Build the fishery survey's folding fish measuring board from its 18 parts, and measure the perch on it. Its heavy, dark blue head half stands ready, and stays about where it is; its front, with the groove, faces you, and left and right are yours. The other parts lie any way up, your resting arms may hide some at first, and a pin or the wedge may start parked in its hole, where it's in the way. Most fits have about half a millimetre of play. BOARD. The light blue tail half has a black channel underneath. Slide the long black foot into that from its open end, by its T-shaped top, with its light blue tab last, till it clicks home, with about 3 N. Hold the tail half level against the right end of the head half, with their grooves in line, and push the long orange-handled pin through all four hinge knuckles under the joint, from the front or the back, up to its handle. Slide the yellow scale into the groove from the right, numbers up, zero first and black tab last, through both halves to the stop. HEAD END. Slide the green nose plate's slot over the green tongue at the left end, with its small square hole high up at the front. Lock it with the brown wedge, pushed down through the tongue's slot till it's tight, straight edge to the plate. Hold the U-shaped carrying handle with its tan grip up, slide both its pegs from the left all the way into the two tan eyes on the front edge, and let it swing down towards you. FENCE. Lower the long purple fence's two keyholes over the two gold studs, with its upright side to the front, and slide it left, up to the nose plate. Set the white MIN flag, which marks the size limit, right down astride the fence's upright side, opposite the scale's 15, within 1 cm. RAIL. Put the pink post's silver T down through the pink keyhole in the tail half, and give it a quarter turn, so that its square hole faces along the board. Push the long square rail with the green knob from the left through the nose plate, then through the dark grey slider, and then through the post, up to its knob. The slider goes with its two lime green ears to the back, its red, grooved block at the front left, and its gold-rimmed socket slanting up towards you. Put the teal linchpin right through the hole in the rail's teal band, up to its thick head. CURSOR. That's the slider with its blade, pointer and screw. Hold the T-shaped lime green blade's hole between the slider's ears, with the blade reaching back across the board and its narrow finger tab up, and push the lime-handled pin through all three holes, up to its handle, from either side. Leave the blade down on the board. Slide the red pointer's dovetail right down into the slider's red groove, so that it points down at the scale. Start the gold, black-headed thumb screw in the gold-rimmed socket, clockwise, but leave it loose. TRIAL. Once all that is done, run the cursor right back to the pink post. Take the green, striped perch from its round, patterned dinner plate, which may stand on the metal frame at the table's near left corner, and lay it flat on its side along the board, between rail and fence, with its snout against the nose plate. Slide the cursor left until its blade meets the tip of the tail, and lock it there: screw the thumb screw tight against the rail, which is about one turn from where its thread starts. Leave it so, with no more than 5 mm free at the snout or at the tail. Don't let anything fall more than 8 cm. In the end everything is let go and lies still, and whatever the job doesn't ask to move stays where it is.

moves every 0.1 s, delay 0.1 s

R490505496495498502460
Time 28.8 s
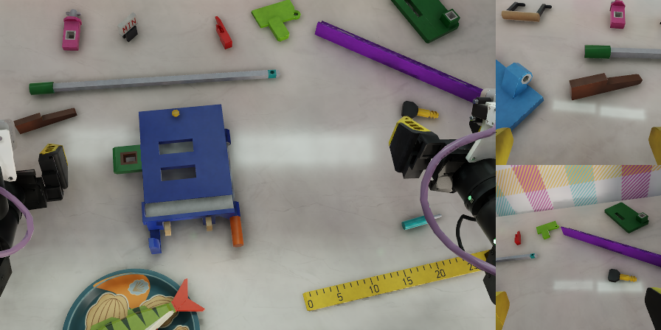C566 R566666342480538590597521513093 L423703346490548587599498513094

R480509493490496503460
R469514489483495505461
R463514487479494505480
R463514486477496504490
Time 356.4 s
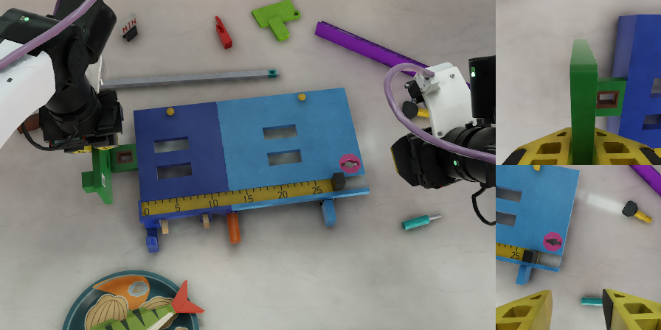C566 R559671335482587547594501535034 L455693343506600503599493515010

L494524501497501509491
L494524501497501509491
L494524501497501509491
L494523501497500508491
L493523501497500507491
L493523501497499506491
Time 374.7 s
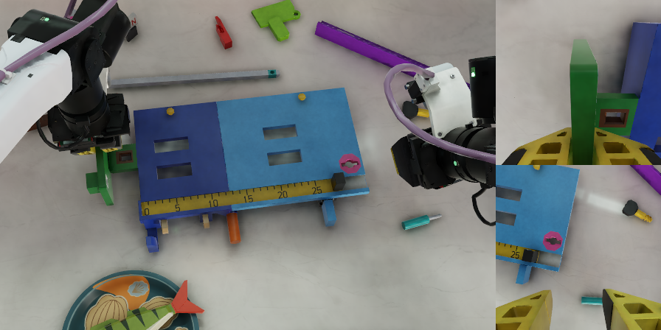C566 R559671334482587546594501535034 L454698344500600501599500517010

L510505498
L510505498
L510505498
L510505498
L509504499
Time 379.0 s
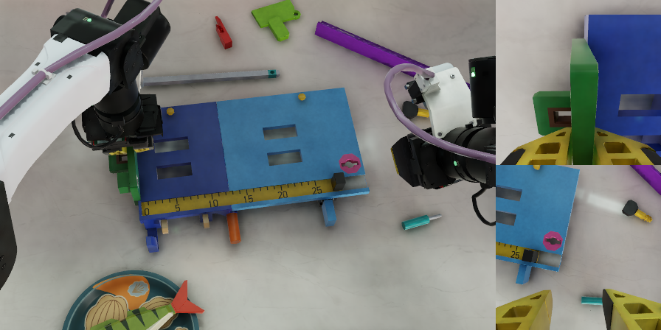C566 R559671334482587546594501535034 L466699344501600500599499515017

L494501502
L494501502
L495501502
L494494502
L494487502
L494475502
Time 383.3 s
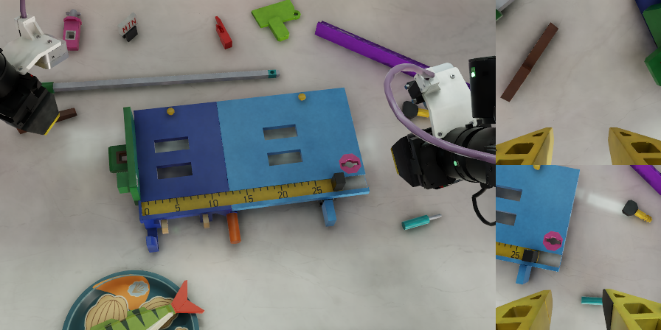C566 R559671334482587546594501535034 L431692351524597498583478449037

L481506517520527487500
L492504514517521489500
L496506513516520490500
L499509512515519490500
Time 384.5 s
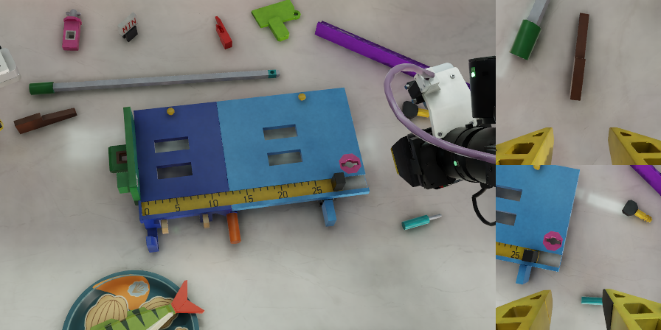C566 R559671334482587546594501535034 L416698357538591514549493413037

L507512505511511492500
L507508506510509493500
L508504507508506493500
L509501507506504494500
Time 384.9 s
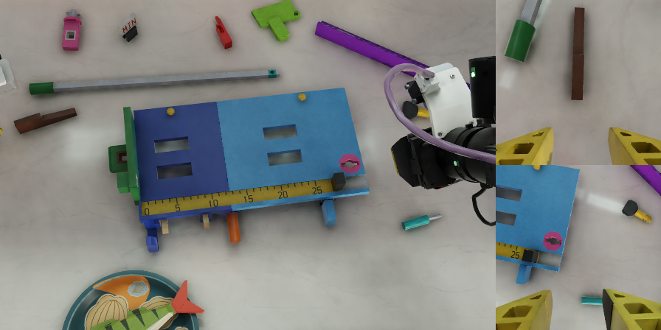C566 R559671334482587546594501535034 L415701357541590516541497409037

L510501505504502494500
L510501504504501494500
L510501504503501493500
L509500503503501494500
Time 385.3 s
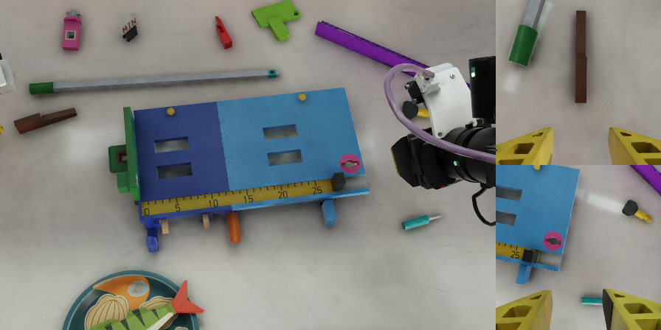C566 R559671334482587546594501535034 L415702357542589517540499408037

L507498503502501496500
L504500502
L502500500
hold
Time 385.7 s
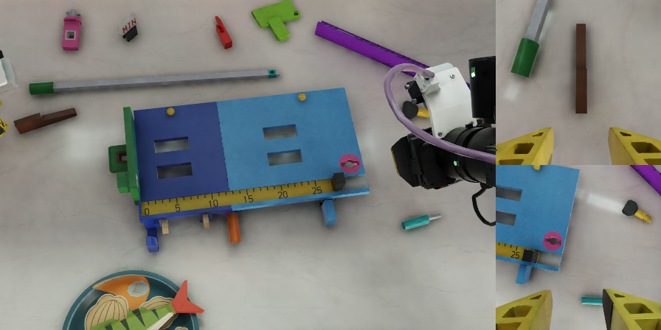C566 R559671334482587546594501535034 L417701358546587519539500408037

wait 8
L505507500
L510512502500501500500
L511517503
L513519505
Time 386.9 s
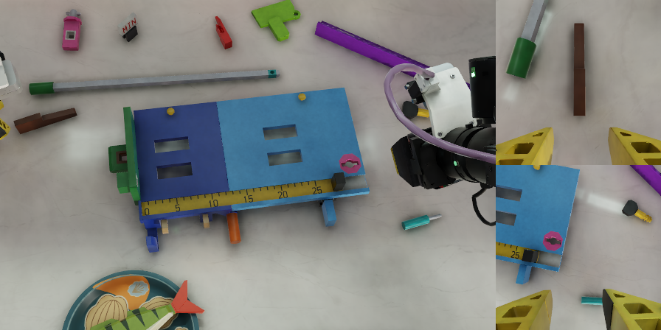C566 R559671334482587546594501535034 L418703358546587518539499408037

L510513505
L508510507
L506508507
L507509506
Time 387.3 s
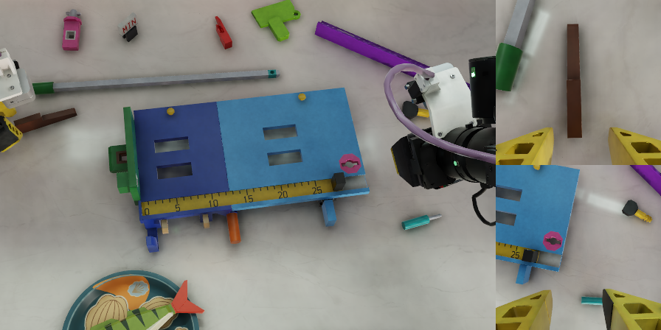C566 R559671334482587546594501535034 L420708359547587518537499407037

L507509504
L507509505
L507508505
L507509505
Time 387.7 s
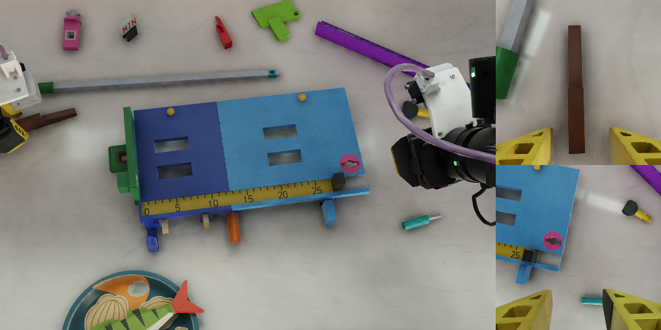C566 R559671334482587546594501535034 L422710359547587518537500407037

L506507504
L504505503
L503503503
L502502502
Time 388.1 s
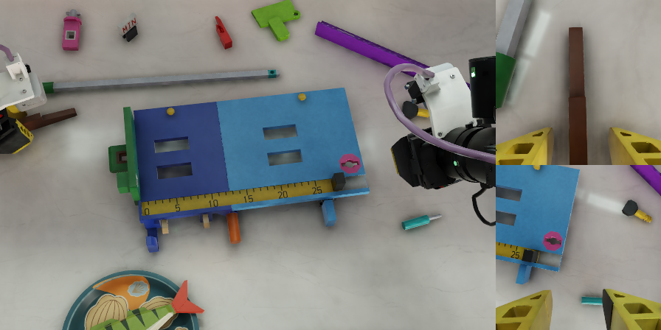C566 R559671334482587546594501535034 L423712360547586518537500407037

L502501502
L502501502
L502501501
L502501501
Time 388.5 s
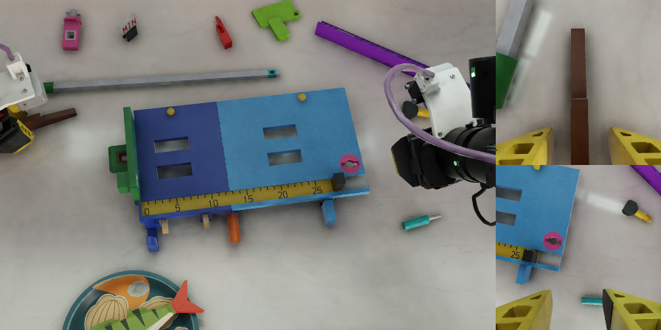C566 R559671334482587546594501535034 L423712360547586519538500407037

hold
hold
L499500500500500500462
L498500500500500500462
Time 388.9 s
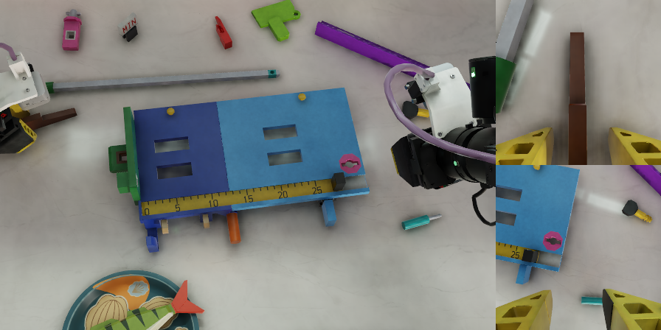C566 R559671334482587546594501535034 L424712360547586519539499408026

L499500500500500500485
L499500499500500500491
L499500499500500500491
L499500499500500500491
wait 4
L499492500
L499484500
L500472500
L500460500
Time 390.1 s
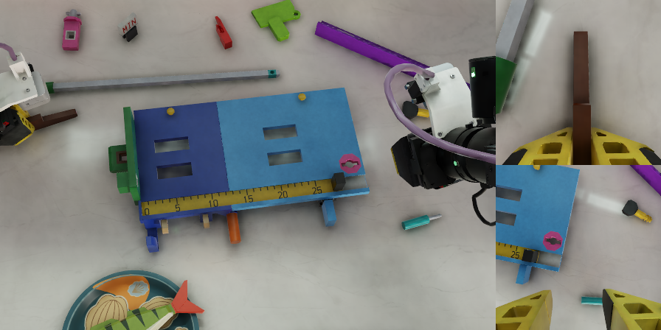C566 R559671334482587546594501535034 L424712360547586518539499408010

L503459500497494498491
L506462498494487495491
L509466494491481492491
L512465494490478490491
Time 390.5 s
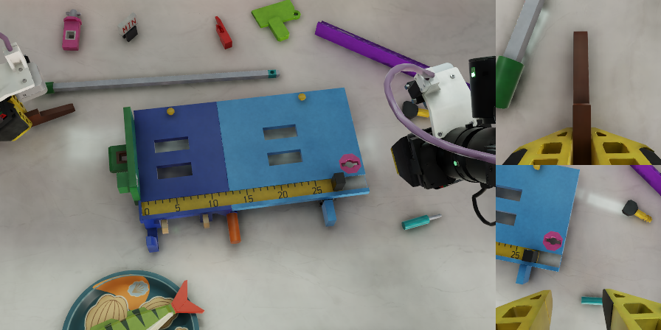C566 R559671334482587546594501535034 L424709360547587516544493411010

L514464495490477489491
L517465493489477487491
L519468491488477486491
L521469490488477486491
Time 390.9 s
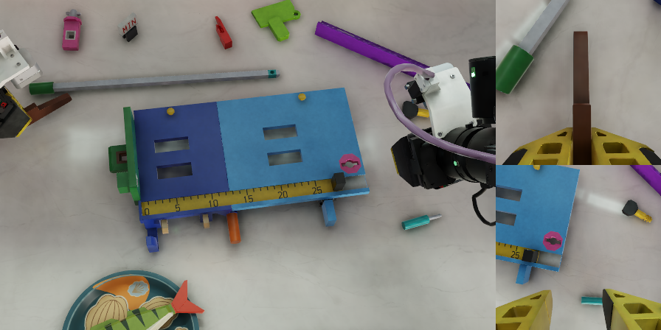C566 R559671334482587546594501535034 L425705359549585518562480424010

L522468491487478486491
L521467493488478486491
L521466495488478486491
L520467493487478486491
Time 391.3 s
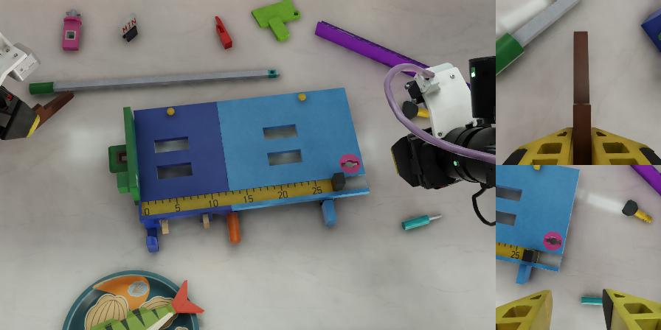C566 R559671334482587546594501535034 L429704357553583517575464444010

L521466493487478486491
L521467492487479485491
L520467492487479485491
L520467493486479486491
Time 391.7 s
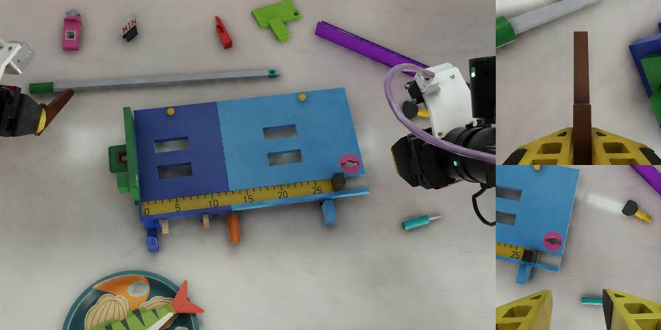C566 R559671334482587546594501535034 L432701355557580518580450468010

L520467494486480486491
L520467494486480486491
L520467492486480486491
L520467491485480486491
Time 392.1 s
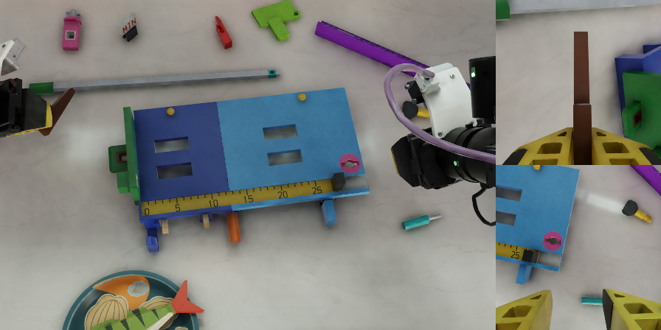C566 R559671334482587546594501535034 L435699354561577517579439494010

L520466493485481486491
L520466494486481486491
L520467493485481486491
L519467493484482486491
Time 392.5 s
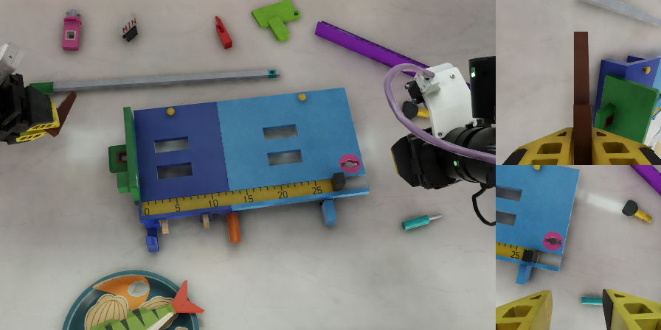C566 R559671334482587546594501535034 L439696352565574517571433521010

L519467495485482486491
L518467494484482487491
L519467493484482487491
L519466493484483487491
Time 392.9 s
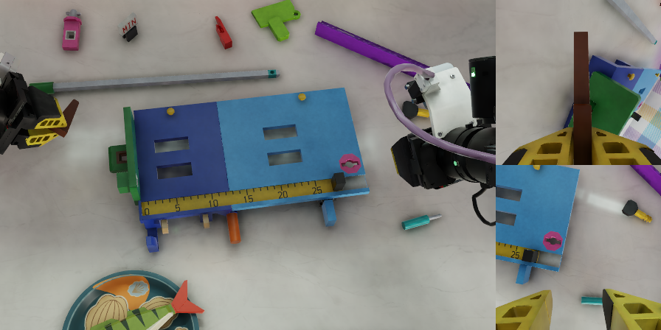C566 R559671334482587546594501535034 L442694351569571516558433547010

L519467493484483486491
L518467494483483486491
L518468493483483487491
L519467494483484487491
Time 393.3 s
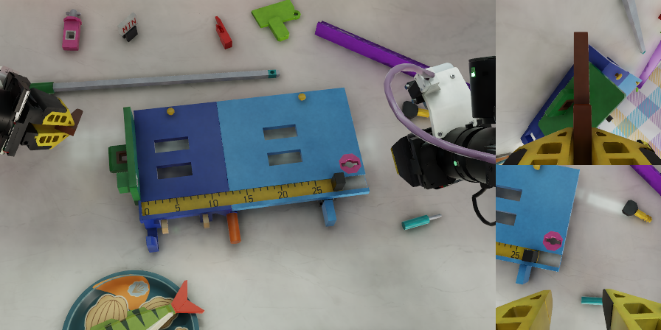C566 R559671334482587546594501535034 L446691349572567515541440569010

L519467493483484487491
L518467495483485487491
L518468494483485487491
L517468495483485487491
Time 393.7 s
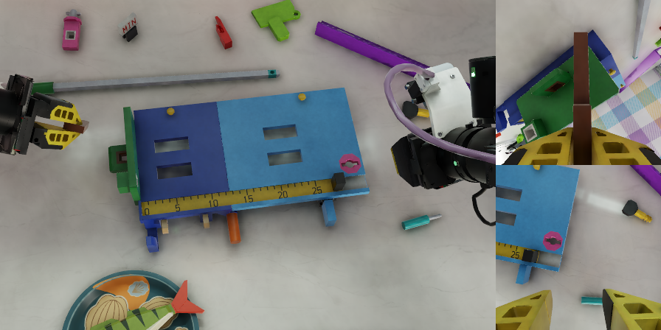C566 R559671334482587546594501535034 L450688347576564514524453585010

L518467494482485487491
L518467494482486487491
L518467494482486488491
L517468494482486488491
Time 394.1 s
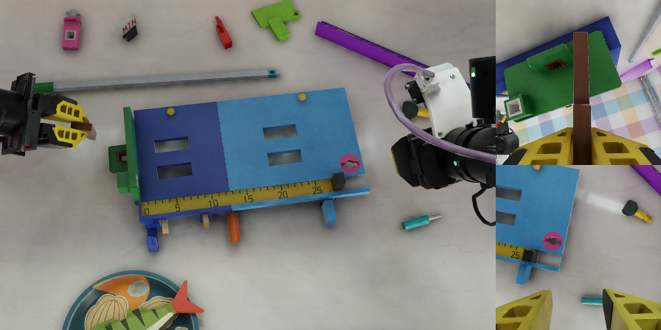C566 R559671334482587546594501535034 L453686346579560512506473596010

L517468494482487488491
L517467494482487487491
L517475495487490489491
L516481496492493491491
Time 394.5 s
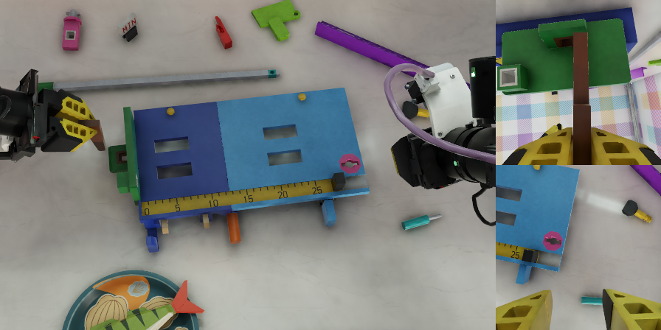C566 R559671334482587546594501535034 L456683344582556512490494599010

L515485498496496493491
L512483500500498494491
L511483501503499495491
L510485501504500495491
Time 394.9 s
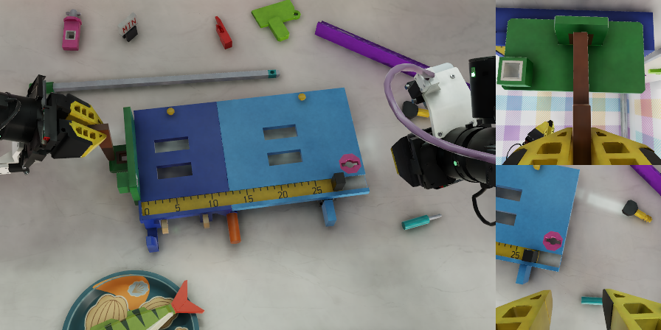C566 R559671334482587546594501535034 L459685344583555511485503599010

L510487500504501495491
L510488500504501496491
L510489499504501496491
L509489499504501497491
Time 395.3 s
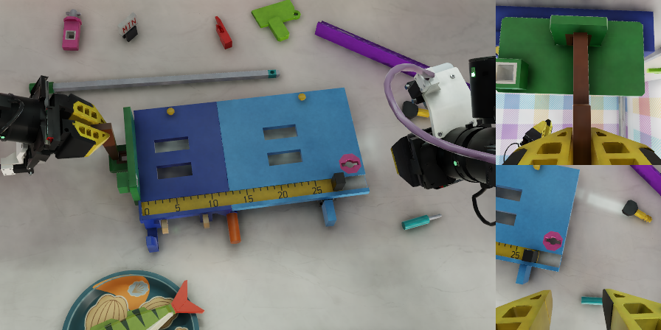C566 R559671334482587546594501535034 L460685344584553512484503599010

L508489498503501498491
L507489498503502499491
L507489498503502499491
L506489498503502499491
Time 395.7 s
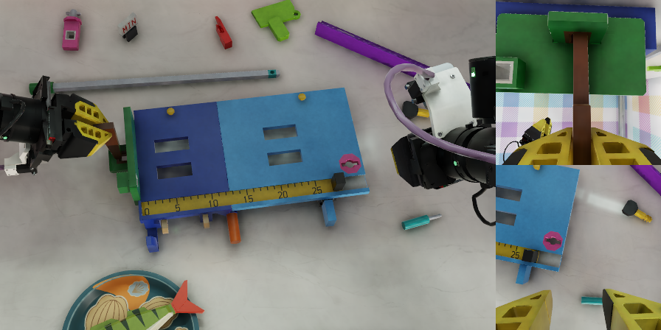C566 R559671334482587546594501535034 L461685344584552512484503599010

L503489499503501499491
L501489500503500499491
L500490500503500499491
L500492500
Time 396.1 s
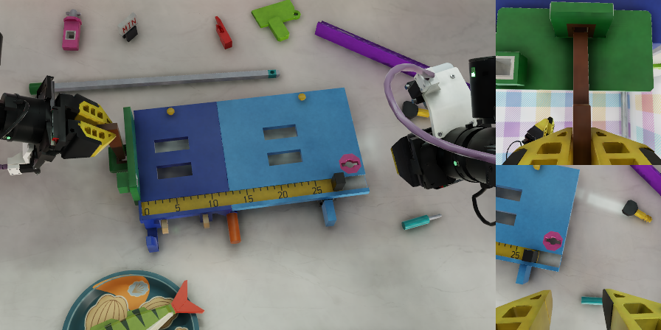C566 R559671334482587546594501535034 L462684344585552512485502599010

L500496500
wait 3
L501502500
L502505500
L503508500
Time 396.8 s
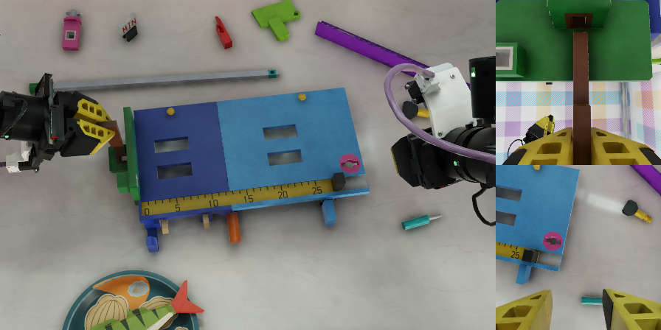C566 R559671334482587546594501535034 L462683344585552513485500599010

L503509500500500498491
L503510501
L503511501
L503509502
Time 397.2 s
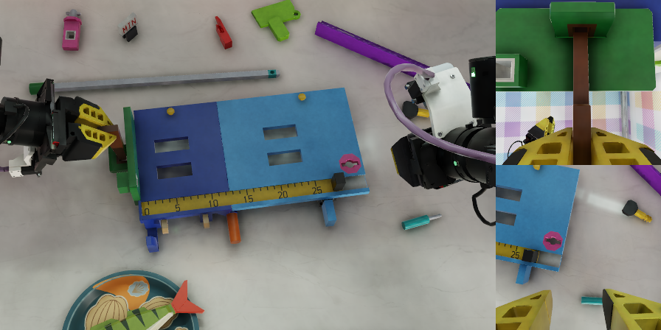C566 R559671334482587546594501535034 L462685343585551513485500599010

L502511501
L502513501
L502512500
L502512501
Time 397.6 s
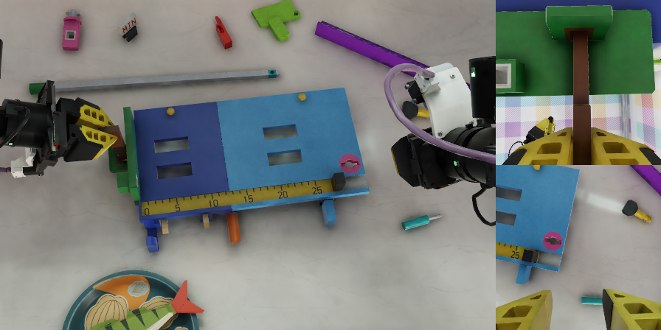C566 R559671334482587546594501535034 L462686344586550514485498599010

L501511501
L501511501
L501511501
L501511501
L501511501
L501510501
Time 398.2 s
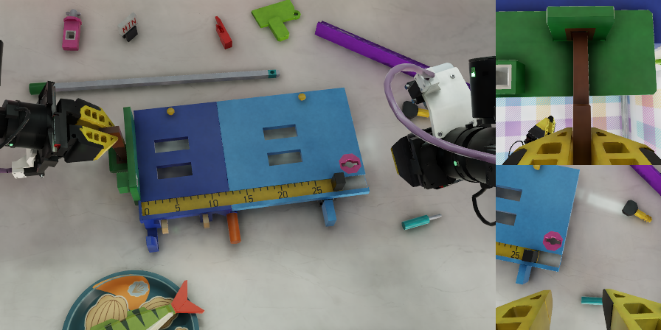C566 R559671334482587546594501535034 L463686344586549514485499599010

L500507501
L500503500
hold
hold
